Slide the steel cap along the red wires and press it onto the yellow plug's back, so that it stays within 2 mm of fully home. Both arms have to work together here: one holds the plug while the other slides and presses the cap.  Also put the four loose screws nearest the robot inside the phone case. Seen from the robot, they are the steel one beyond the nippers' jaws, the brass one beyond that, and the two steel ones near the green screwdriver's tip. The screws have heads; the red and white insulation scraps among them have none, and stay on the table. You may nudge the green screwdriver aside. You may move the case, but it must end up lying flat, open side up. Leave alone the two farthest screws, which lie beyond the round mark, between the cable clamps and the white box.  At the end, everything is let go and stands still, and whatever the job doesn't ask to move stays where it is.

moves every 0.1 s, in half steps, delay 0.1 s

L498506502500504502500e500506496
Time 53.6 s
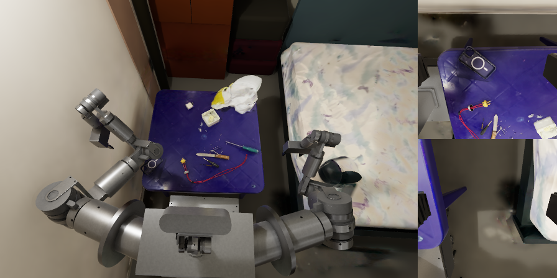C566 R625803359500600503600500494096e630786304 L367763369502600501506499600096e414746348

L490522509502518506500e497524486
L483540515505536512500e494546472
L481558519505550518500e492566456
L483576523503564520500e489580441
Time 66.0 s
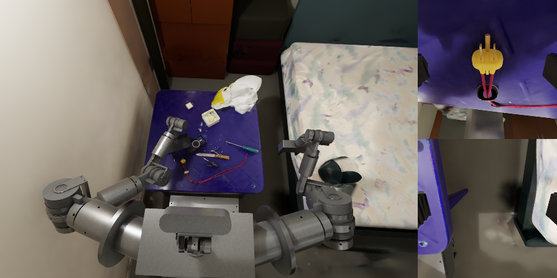C566 R616807363501600505600499495096e624787304 L452838367514589457595500531095e420768323

R384540537506492498500e446506505
R362542536508490498500e440506503
R341542529510488499500e434504504
R323542522512488501500e428502502
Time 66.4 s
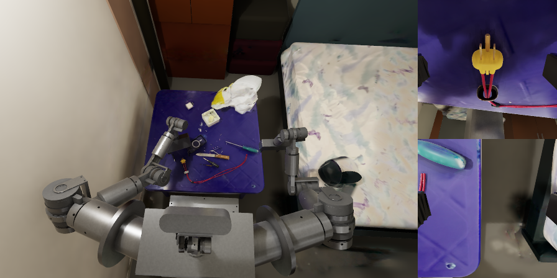C566 R585816371502599512600497502096e611788305 L452838367514589457595500531095e420768323

R310542513514488501500e424500502
R302538499516486501500e424496500
R297534485518484503500e424492500
R296530473518484507500e426490498
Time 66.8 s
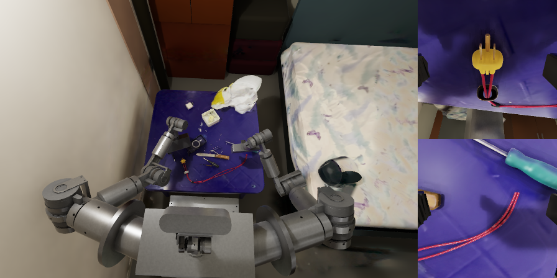C566 R542825372499597525599498511096e595788305 L452838367514589457595500531095e420768323

R300526461519486509500e428488498
R311522451521486509500e432484498
R325518444521484509500e436484498
R338516439519484511500e440482495
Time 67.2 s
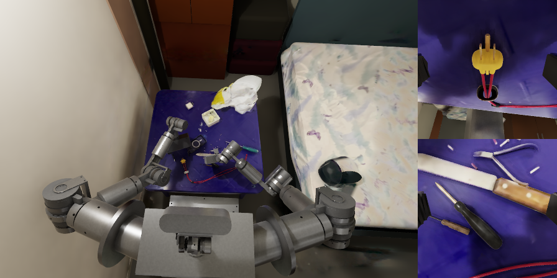C566 R504830364489592538598503521096e582785305 L452838367514589457595500531095e420768323

R356512438517484513500e446482495
R378510441517486511500e452482497
R397508446515488509500e456482496
R415506453511488509500e464484496
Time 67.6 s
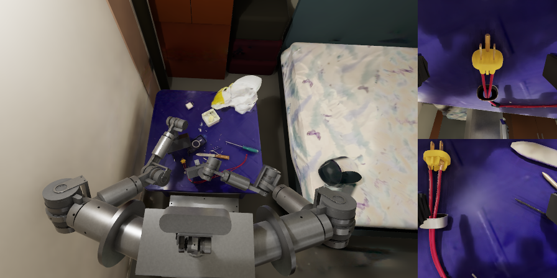C566 R471833349475584548594509533096e570781304 L452838367514589457595500531095e420768323

R434506462508490508500e472488498
R454504473506494506500e480490497
R475500485504498504500e488494499
R492500494e496498500
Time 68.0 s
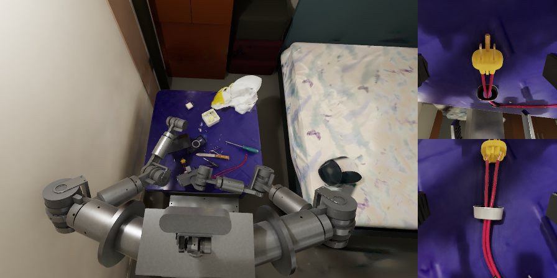C566 R460834343469580551592511538096e565779303 L452838367514589457595500531095e420768323

hold
hold
hold
hold
R500512502500500500491 L500502500500500500491
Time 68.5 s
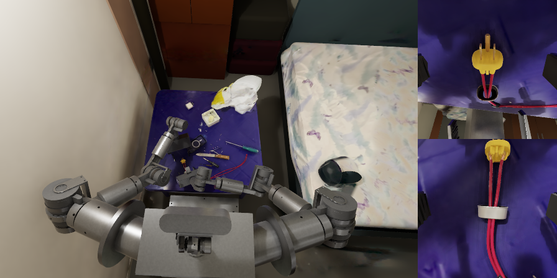C566 R460834343469580551592511538096e564779303 L452838367514589457595500531095e420768323

R500522502500500500491 L502506500500500500491
R502524500500502500482e496516462 L502508500500500500482
R500524500500502500482e493520450 L500508500500502500482
R500524494498500500482 L500508500500502500482e484506507
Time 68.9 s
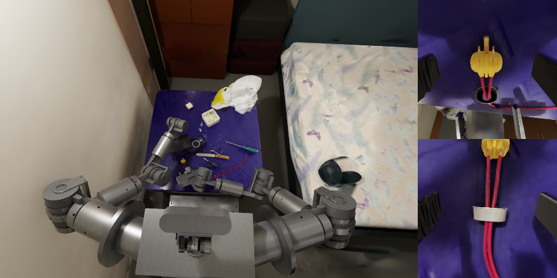C566 R460838344469580552592511538075e564781299 L453839367513589457595500530074e419768323

R500520498500500500482 L500506500500500500482e482506507
R502520500500500498483e494510464 L496506500500500500482
R500516498500500498489e494512456 L500504500500500500482
R500512494 L500508500500500500482
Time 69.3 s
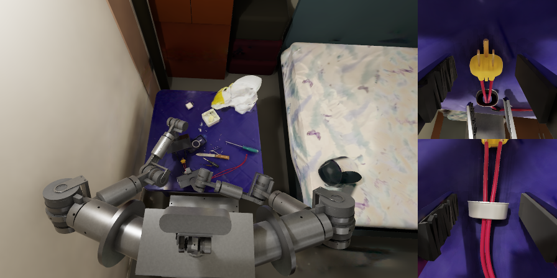C566 R460843344470580552592511537048e563783292 L453840367513589457595500530042e417769323

R500506498 L500512500500500500486
L500512500500500500494
R500502500e499506478 L500512500e484504509
R500502500e497506474 L500510500e482504509
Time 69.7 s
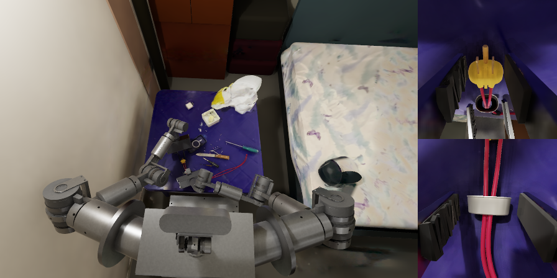C566 R460843344470580552592511538047e563783290 L453842367514589457595500530030e416769324

R500504496 L496510502
L498510500
L498508500
L500504500
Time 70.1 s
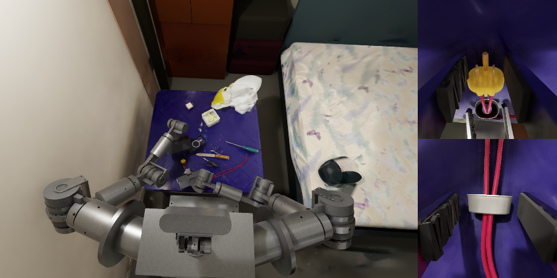C566 R460844343470580552592511537047e563784288 L453845367513589457595500530029e414770325

R500502500500500500491 L500502500500500500491
R500502500500500500491 L500500500500500500491
R500500500500500500482 L500500500500500500484
R500500500500500500482 L500500500500500500485
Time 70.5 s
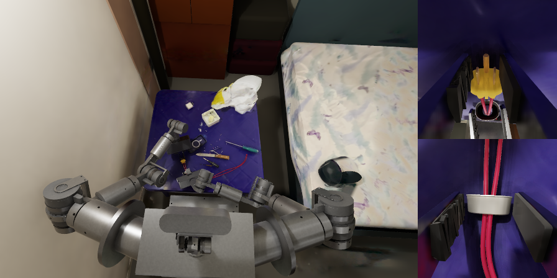C566 R460844343470580552592511537037e562784287 L453845367513589457595500530018e414770325

R500500500500500500482 L500500500500500500489
R500500500500500500491 L500500500500500500494
R500500500500500500491 L500500500500500500494
R500496502494500500491 L500494500506500502494
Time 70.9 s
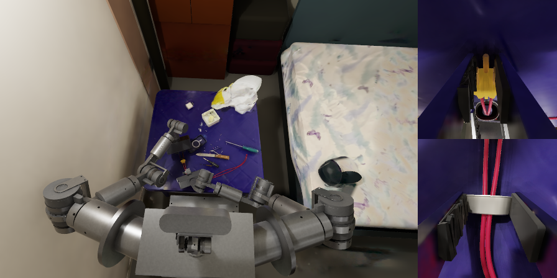C566 R460844343470580552592511537034e562784288 L453845367513589457595500530014e414770324

R498492504486500499490 L500488502512500503490
R498490506486500497490 L500488500512500505490e493520474
R498490506488500497490 L500486498512500505490e489520477
R498494504492500498490 L498494498508500504490
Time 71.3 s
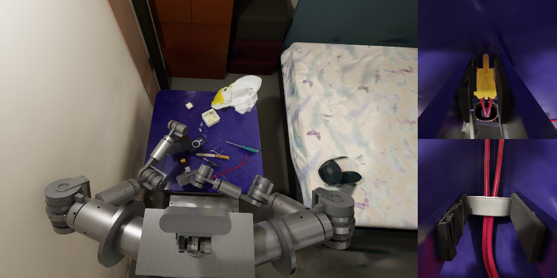C566 R460843344471585544592513536034e561782290 L453842367511593465595500530014e414773320

hold
hold
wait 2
R495500514e494494508
R483500551e479476527
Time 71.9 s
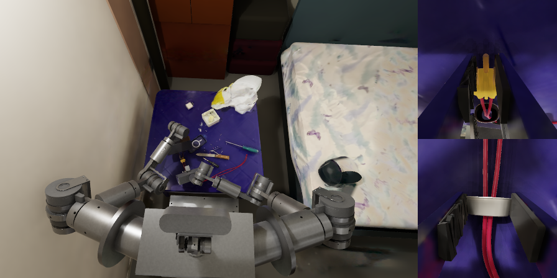C566 R459842346471586542592513536034e558779293 L453842367510594467595500530014e414774318

R476498573e470462540
R483494557e478468531
R493494524e493488512
R498498504
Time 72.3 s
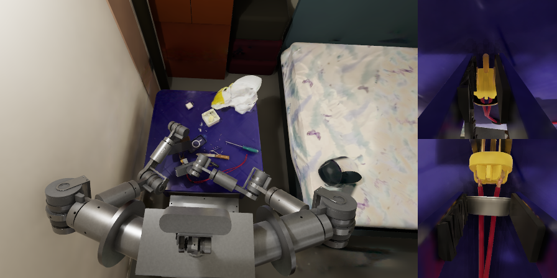C566 R456842357471586542592513536034e554774298 L453842367510594467595500530014e414774318

hold
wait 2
R498500506
R497498510
R495496512
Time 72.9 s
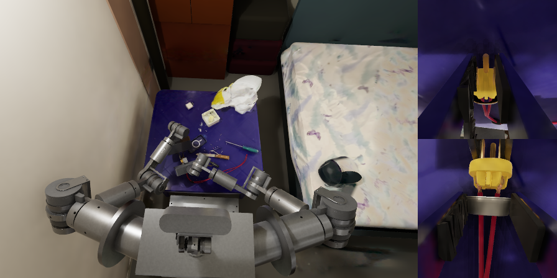C566 R455842358471586542592513536034e554773299 L453842367510594467595500530014e414774318

R495498514
R497498510
R497498510
R497498512
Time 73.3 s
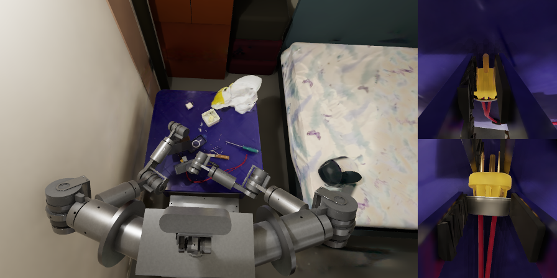C566 R455842360471586542592513536034e553772300 L452842367510594467595500530014e414774318

R497496512
R498498508e503494516
R497498510e503492518
R497498514
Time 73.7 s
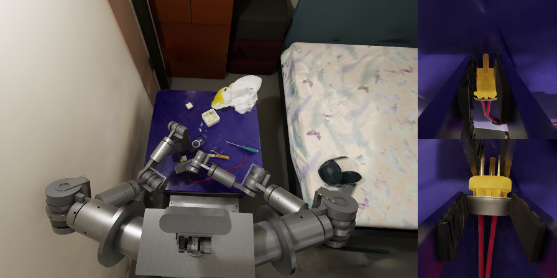C566 R454841361471586541592513536034e552771302 L452842367510594467595500530014e414774318

R495498516
R495498516
R495498514
R497498512
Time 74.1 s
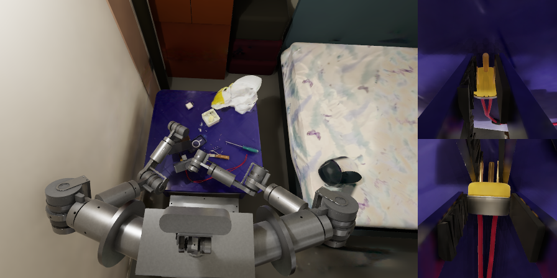C566 R454841362472587541592513536034e552770303 L452842368510594467595500530014e414774319

R497498510
R497498510
R497498510
R498498506
R498500504 L502500496
R500498502 L502500496
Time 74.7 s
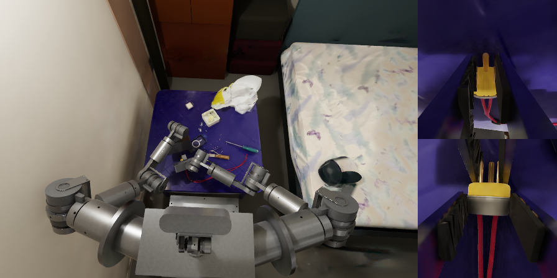C566 R454841362472586541592513536034e552770303 L452842368510594467595500530014e414774319

R500498500 L504500496
R500500498 L502500496
R502500498
R502500498
R502500498
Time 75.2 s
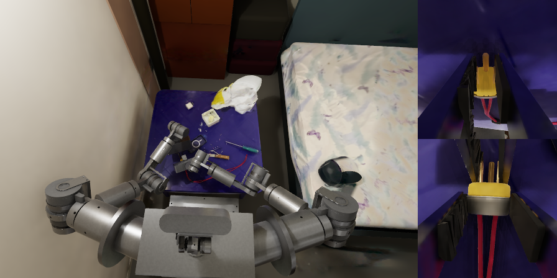C566 R454841362471586542592513536034e552770303 L452842367510594467595500530014e414774318

R502500498
R500500496
R500500496
R502500496
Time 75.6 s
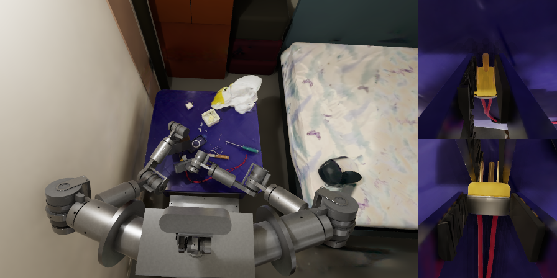C566 R454841361471586542592513536034e553771302 L453842367510594467595500530014e414774318

hold
hold
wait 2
R500504500 L500504502
R500508500 L500508502498500498490
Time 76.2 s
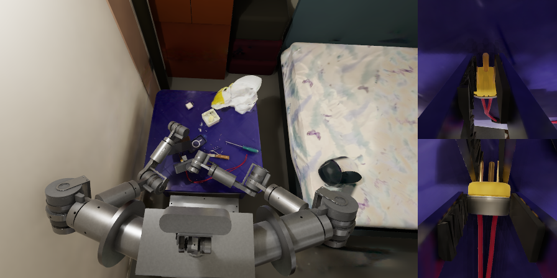C566 R455842361471586542592513536034e553771302 L453842367510594467595500530014e414774318

R498508498498500500490 L498508500
R498506498 L498508500
R500504500498500500514 L500504502498502500517e487500511
R500500500498500500513 L500500502498502500517e489500511
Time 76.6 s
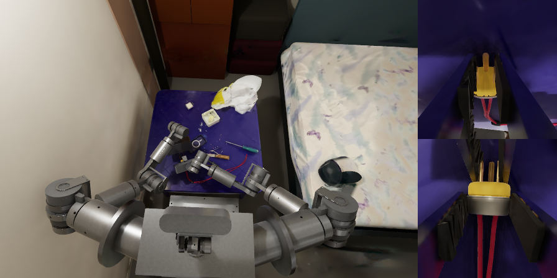C566 R455843361471587541592514536044e552771302 L453843366511593465596500529025e413774319

L496500502
hold
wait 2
R502490498 L498488504
R502478496 L498476506
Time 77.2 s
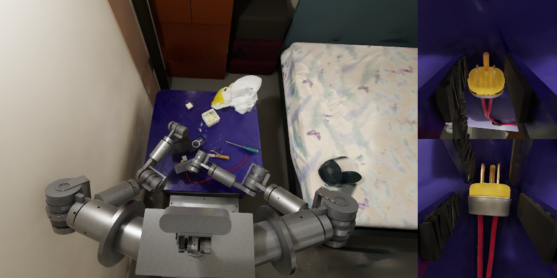C566 R455842360471587541592514536047e553771302 L452842367510593465596500529030e412774321

R500482496 L500480504
R502482496 L500480504
R502478496 L498476506e487500511
R502482498 L500480504e483502511
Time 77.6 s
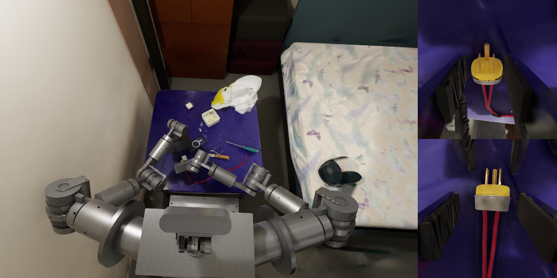C566 R455838359471587540592513536047e553771303 L453838368511593465596500529030e412773321

R502492500 L496494504
hold
hold
hold
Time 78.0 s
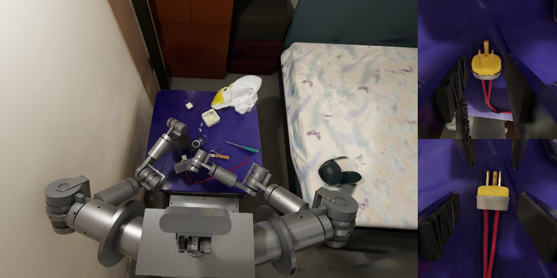C566 R455836359471587541592514536047e554771303 L452836368511593465596500529030e409774323

L482492505e492506498
L437474518504500500500e470518502
L391458526506498502500e446528501
L369452521508498502500e436530504
L379456513508500502500e440528499
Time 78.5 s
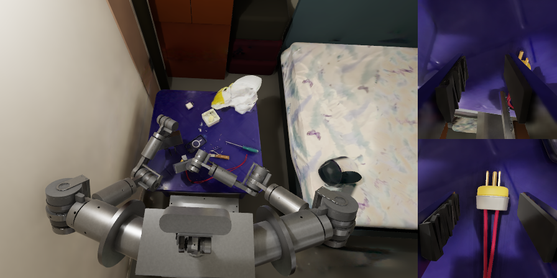C566 R455836359471587541592514536047e554771303 L431827372510594469596499529030e402777324

L418472505e460516502
L470490502e486506501
L496498500
hold
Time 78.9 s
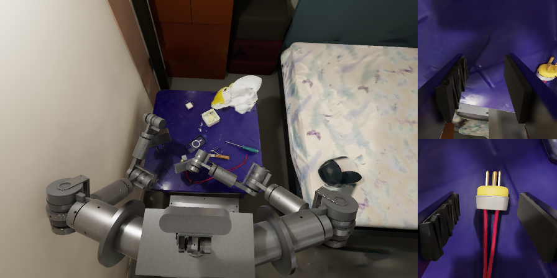C566 R455836359471587541592514536047e554771303 L421824373509595470596500529030e395780324

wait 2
R502498504e498498498
R509492520502500498500e498498500
R520486539502498494500e496494502
R531484554500496492500e496494504
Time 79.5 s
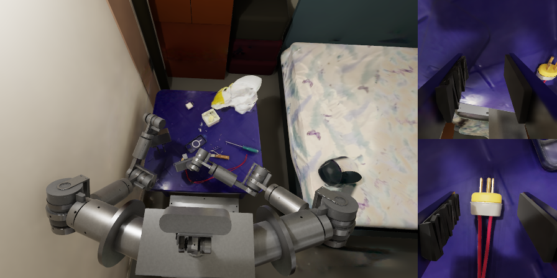C566 R458834364473587541592511537047e553771303 L421824373509595470596500529030e395780324

R544484564500494492500e500494506
R556486571497494490500e502494506
R568492572495494488500e498492508
R576498568493492488500e503492510
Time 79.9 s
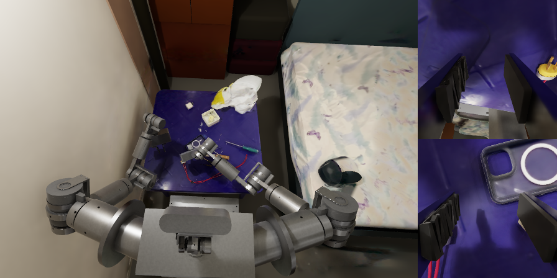C566 R468832377478589539591505541047e553769304 L421824373509595470596500529030e395780324

R583508559491490488500e505492512
R587514551489490489500e505492512
R584520539487490491500e505490512
R578524528488490493500e505492512
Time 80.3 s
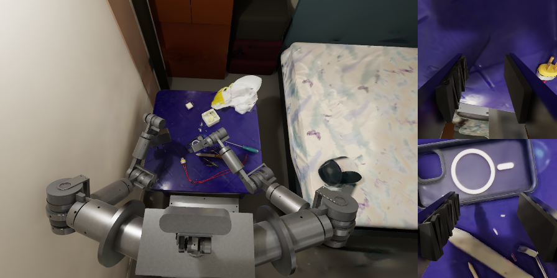C566 R489834391484594530587499550047e554767307 L421824373509595470596500529030e395780324

R569526518488490493500e505492512
R555522509488490495500e505494512
R538516504492492498500e504496508
R522510503e502500502
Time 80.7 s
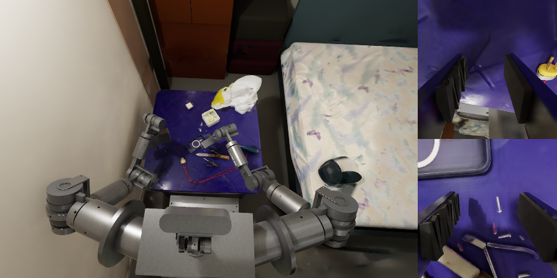C566 R502839394486597521583500556047e555766309 L421824373509595470596500529030e395780324

R508504500e500498502
hold
hold
hold
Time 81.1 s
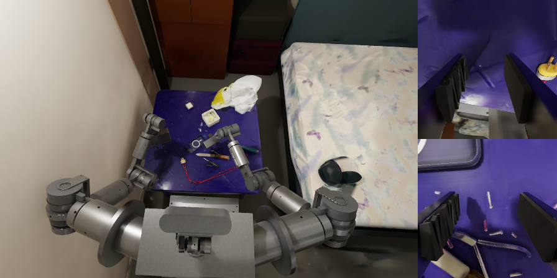C566 R503840394486597521583500556047e555766309 L421824373509595470596500529030e395780324

hold
R500510500498498498495
R500520500498500498495
R502512502500500500493
R502512502500500500495
R502516502500500500493
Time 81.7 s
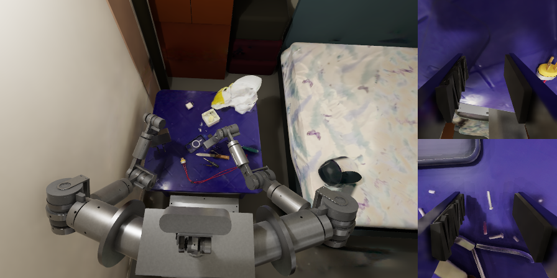C566 R503843394487597520582500557039e556766310 L421824373509595470596500529030e395780324

R502514500500500500495
R500510500500500500493e514508505
R500506500500500500495e514508507
R504504504502500500493
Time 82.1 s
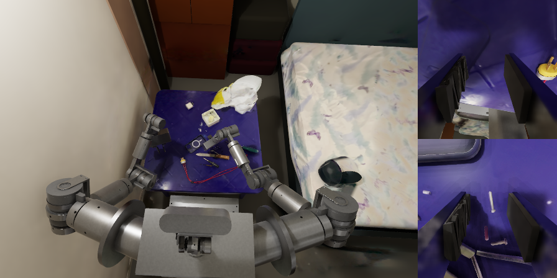C566 R503846394486597520582500557029e557767311 L421824373509595470596500529030e395780324

R500502500500500500495
R500500498500500500493
R500498502500502500495
R500500500500500500493
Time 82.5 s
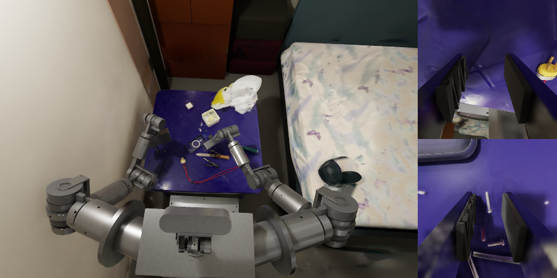C566 R503846394487597520583500556020e558767311 L421824373509595470596500529030e395780324

R500500500500500500495
R500502500500500500494
R500498502500500500495
R500500500500500500495
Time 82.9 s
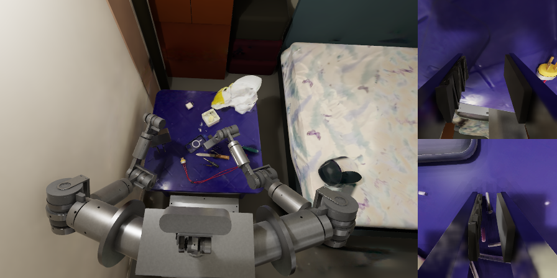C566 R503846394486597520582500557011e558767311 L421824373509595470596500529030e395780324

R500500500500500500495
R500500498500500500495
hold
hold
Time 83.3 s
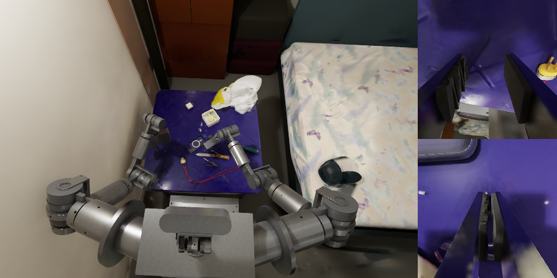C566 R503846394486597520583500556004e558767311 L421824373509595470596500529030e395780324

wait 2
R500488500500500500507
R500476500
R500474500
R500474500
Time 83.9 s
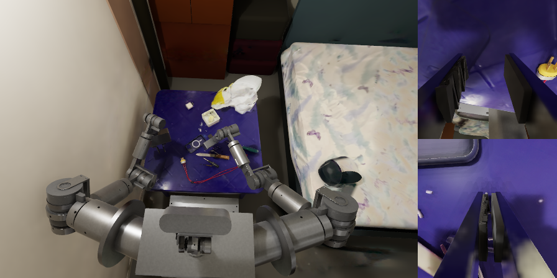C566 R503842394486597520583500556004e557767311 L421824373509595470596500529030e395780324

R500480500
R500492502
Re506502508
hold
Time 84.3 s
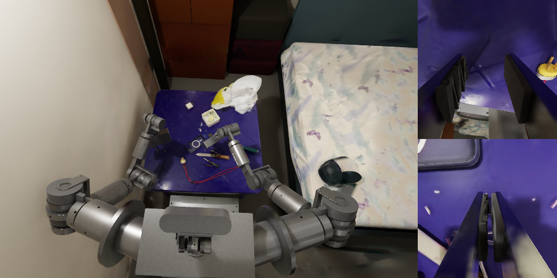C566 R503839394486597520582500557004e557767311 L421824373509595470596500529030e395780324

hold
hold
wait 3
R474500509504498506500e500498504
R422502530513498521500e503494512
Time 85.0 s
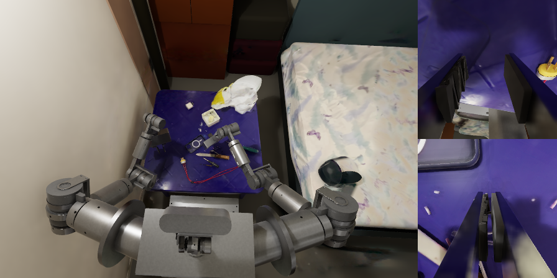C566 R502839395485597521582500557004e558767311 L421824373509595470596500529030e395780324

R396502542520498531500e505494516
R428500530515500521500e505496512
R476500509504502508500e502498506
hold
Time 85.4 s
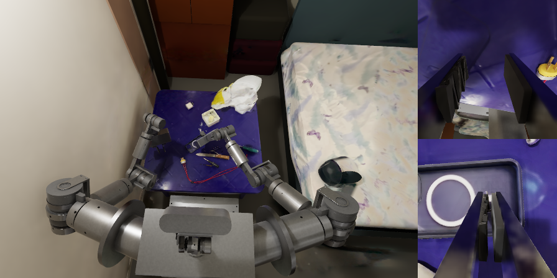C566 R485839401469590531581508557004e559766314 L421824373509595470596500529030e395780324

hold
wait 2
R500508500
R500514500
R500512500
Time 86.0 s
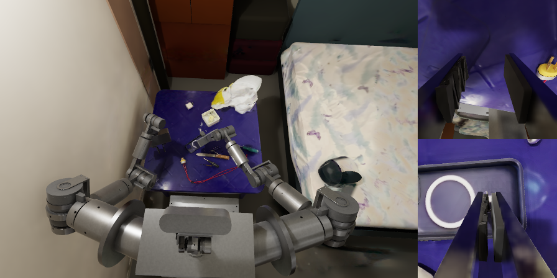C566 R485841401469590531581508557004e559766314 L421824373509595470596500529030e395780324

R500512500
R500510500
R500508500
R500508500
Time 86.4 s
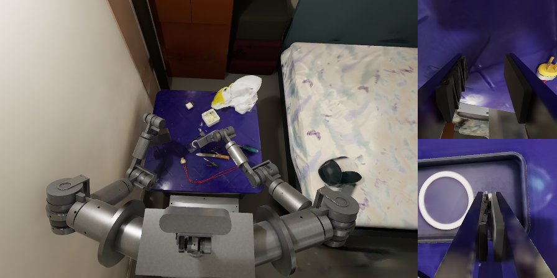C566 R485843401469590531581508557004e559766314 L421824373509595470596500529030e395780324

R500506500
R500502502500498500514
R500500502500498500510
hold
